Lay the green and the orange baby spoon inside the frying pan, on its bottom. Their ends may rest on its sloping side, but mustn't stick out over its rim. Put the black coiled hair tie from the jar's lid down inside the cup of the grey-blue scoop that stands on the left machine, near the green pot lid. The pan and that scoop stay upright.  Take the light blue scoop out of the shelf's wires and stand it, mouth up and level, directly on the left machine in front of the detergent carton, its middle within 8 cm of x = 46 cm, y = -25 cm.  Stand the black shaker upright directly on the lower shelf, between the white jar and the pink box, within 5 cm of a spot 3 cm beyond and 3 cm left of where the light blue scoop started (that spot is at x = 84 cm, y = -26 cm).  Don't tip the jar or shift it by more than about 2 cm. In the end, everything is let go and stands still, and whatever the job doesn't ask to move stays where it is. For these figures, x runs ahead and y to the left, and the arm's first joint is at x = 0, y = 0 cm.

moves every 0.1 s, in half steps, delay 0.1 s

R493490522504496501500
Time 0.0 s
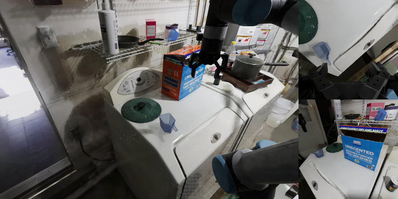C535 R555573397500600499600500491085

R485482544511490502500
R471466582520482506500
R465458602524476507500
R455446624528472508500
R455444631528470508500
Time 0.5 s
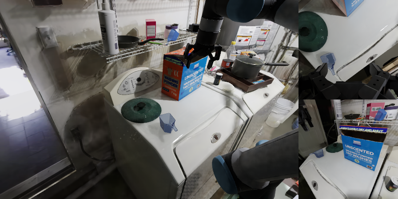C535 R550566412495599511600504502085

R452444635530470508500
R452444635530470508500
R452444635530470508500
R452442635531470510500
R452444635531470510500
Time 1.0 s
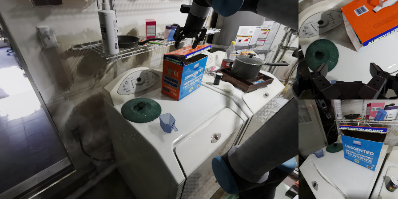C535 R539552443484593532596507527085

R452444635531470510500
R452444635530470508500
R454444635530470508500
R457450624526472507500
R461456613524474507500
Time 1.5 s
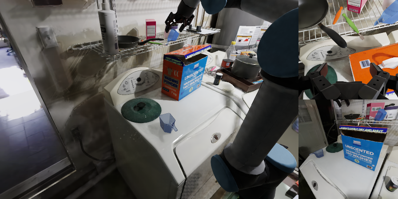C535 R529540470470583547587504548085

R471468584518482506500
R481478562513486505500
R492492528506494501500
R497500513
R500504502
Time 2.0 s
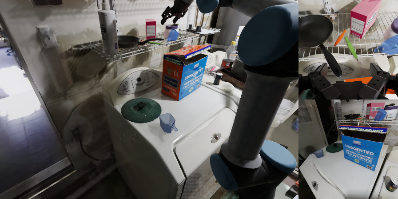C535 R523532488459574554580500561085

R500504502
R500506502
R500506500
hold
hold
hold
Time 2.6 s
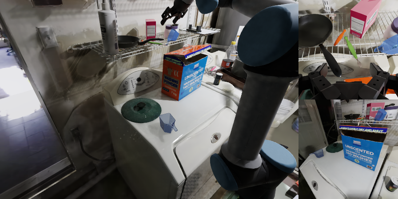C535 R523533488460574553580500561085

hold
R483508516497506503500
R466516530495512503500
R437530557489524504473
R419536571487530505473
R402544587483536506460
R397548590483538506460
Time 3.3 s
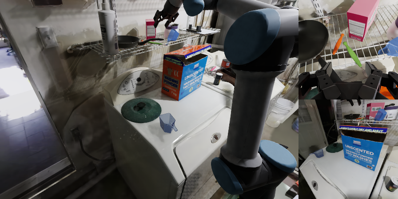C535 R514537497465577554586505550068

R402548585482536504468
R411544579484532503482
R434538561484524499500
R448536552483518498500
R467534538489510494500
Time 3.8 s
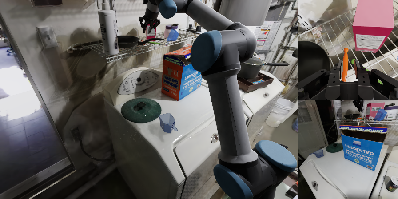C535 R492548516477583550596512523025

R476532532493504497500
R487522515
R493508506
hold
hold
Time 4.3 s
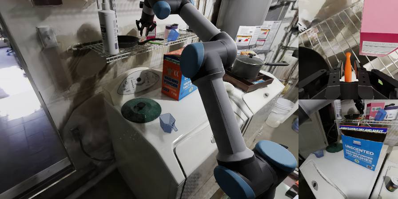C535 R489553521480586547597512520025

hold
hold
R496514509
R492528518500502500500
R488540527
R488542529500504500500
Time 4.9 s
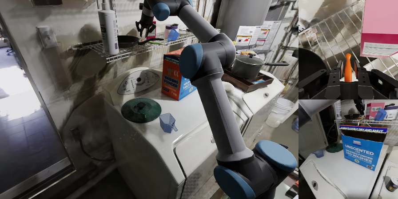C535 R488556523480586547597512519025

R489536523
R493526516
R495514507
R497510507
R497508505500500500475
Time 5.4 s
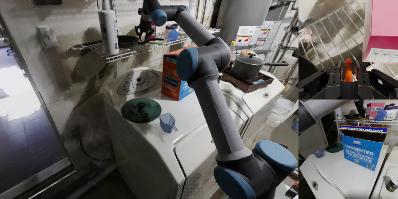C535 R486562527481586547598512518025

R498506502500500500475
R498504500500500500477
R500504500500500500485
R500504500500500498485
R500504500500500498485
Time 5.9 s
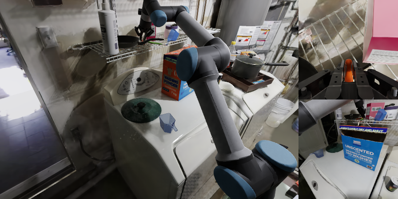C535 R486562528481586548598512518015

R500504500
R500504500
R500504500
R500504500
R500504500
R500496490
R498488480
R500478471
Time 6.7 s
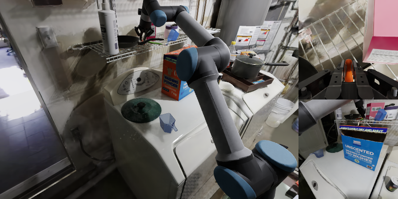C535 R486562527482586548598511518015

R502468471
R506448472505494503490
R507432474509488504490
R489426470515474505490
R472434467517466504490
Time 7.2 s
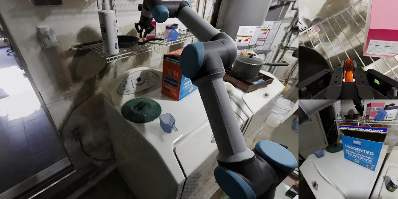C535 R486555521478585549597512523015

R433448455515458503490
R406456445512454499490
R381472432512450497490
R378490426514448497490
R388506426507452496490
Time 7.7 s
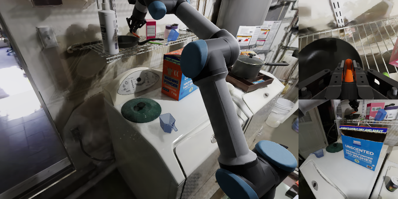C535 R468547510461580546583508555015

R403512429503458493490
R435510445498470492490
R454508457498480490490
R481504480497490495490
R490498490
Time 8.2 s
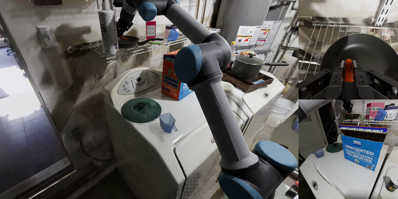C535 R451549497455582536566504575015

hold
hold
hold
hold
R490520510504498499490
R480542521505496497490
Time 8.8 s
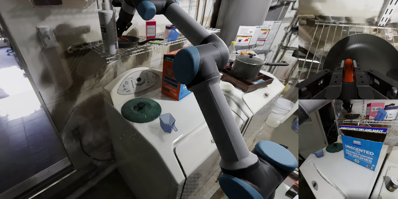C535 R450550497455582535565504576015

R477554525
R480546523
R486528513
R491516506
R496504501500500500514
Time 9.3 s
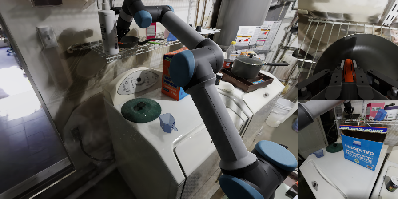C535 R446558501455582536564502577015

R498502500500500500513
R500500500500500500513
R500500500500500500506
hold
hold
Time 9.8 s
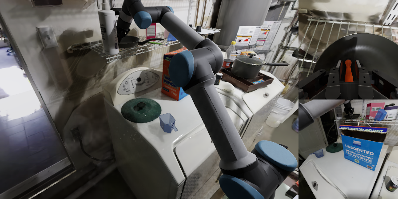C535 R446559501455582535564502577028

hold
hold
R507482496
R516464490
R546452496503498505500
R571450505504496511500
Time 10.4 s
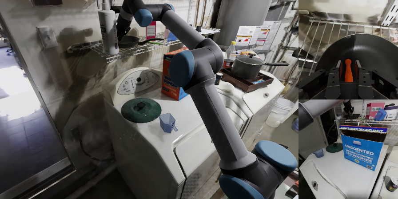C535 R448556501455582535564502577028

R610452515507492513500
R631454517506492509500
R646466513507492503500
R648472511504492501500
R649484509504492499500
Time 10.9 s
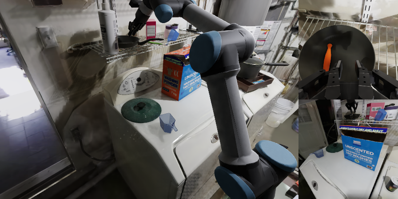C535 R470549503449578535560503580028

R650492510504492499500
R646502511504492499500
R640506513502492500500
R616512514502492500500
R591516515
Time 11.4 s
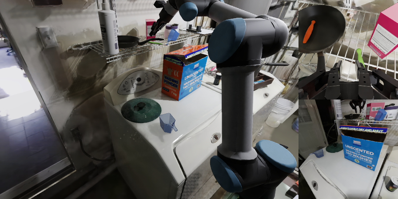C535 R505550506447578533554501584028

R547522516
R518522517
R498512511
R501506504
hold
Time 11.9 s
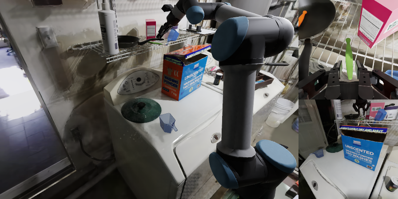C535 R513554510446578533553500585028

hold
hold
hold
R491510506
R483522514500498500500
R474534520
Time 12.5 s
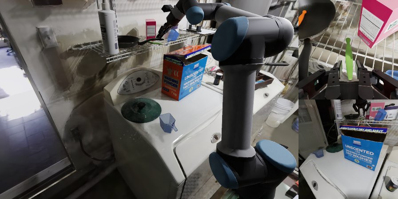C535 R513555510446578533553500585028

R472538522
R475532516
R480526512
R489516506
R493514506
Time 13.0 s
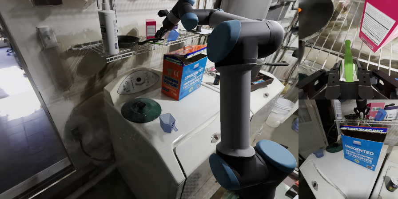C535 R508561514446578533552500585028

R497508503500498500472
R497508503500498500472
R497508503500500500474
R498508502498500500482
R498508502498500500482
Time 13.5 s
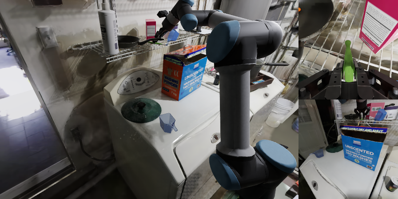C535 R507562514446577533552500586019

R498508500498500500482
R500508502
R500508500
R500508500
R500508500
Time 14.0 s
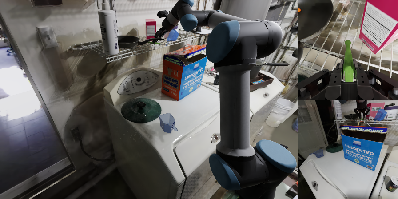C535 R507562514445577533552500586019

R501486496
R503464493
R477440487502502500490
R449430480504502501490
R403434470504504499490
R377446463502504498490
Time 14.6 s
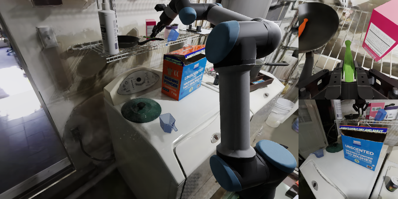C535 R501552512446577534553499585019

R356470458500502492490
R353486456497500488490
R364498460495500487490
R377500463495500487490
R410502472496500491490
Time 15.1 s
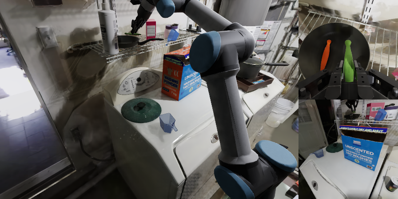C535 R471546503452581534554496584019

R432502480498500492490
R467504491
R485502495
hold
hold
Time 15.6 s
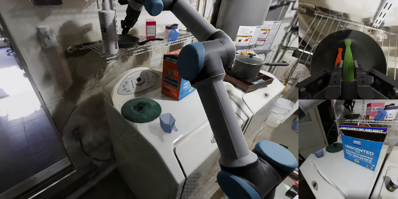C535 R460546499456583533554495584019

hold
R493526506501502496490
R488550513502502491490
R483562518502502491490
R483554518501502494490
R486536513
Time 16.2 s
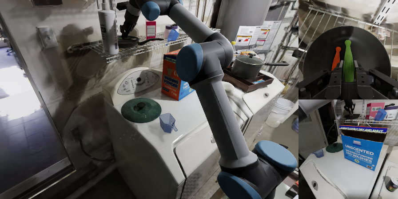C535 R458554501459584535554492584019

R492522508
R497508503500498500514
R498506502500498500513
R498504500500500500513
R500502502500500500506
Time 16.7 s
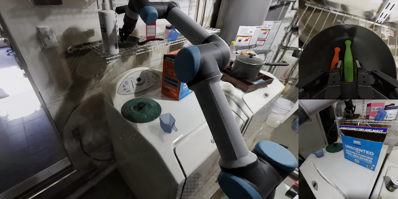C535 R457557503460585535554491584029

hold
hold
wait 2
R507482496502502500500
R514464491
R529454492508508507500
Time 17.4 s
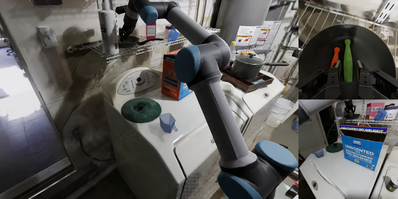C535 R457556502460585535554491583032

R538456496513514512500
R565460506524528517500
R581460515529540520500
R613454531530556518506
R628444542526566515506
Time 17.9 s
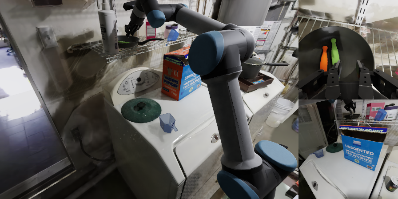C535 R470550504461574554571486570032

R640442549523574511510
R639446548523574513505
R639448548525574513508
R639450548525572513500
R635454555523574513500
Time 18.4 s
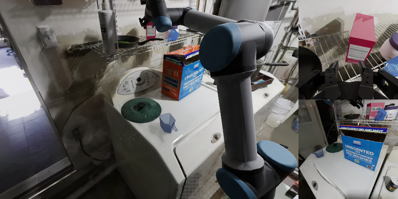C535 R497540514490561579596486524042

R630460562521574514500
R617472577521574512500
R607480587520574508500
R580494585517566504500
R564500576515556503500
